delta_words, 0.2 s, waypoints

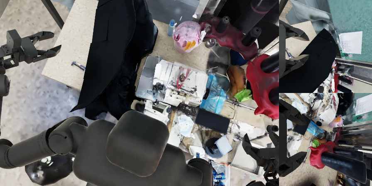R 471 1024 52, -6 57 82, 100 1 7, 94. L -339 959 410, 73 45 51, 55 3 -83, 55. Camera 1228, 0 98 20, 100 0 0

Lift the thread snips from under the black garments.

L left 11 down 38 away 5 tipnear 2 cw 13 tipleft 2 open 1
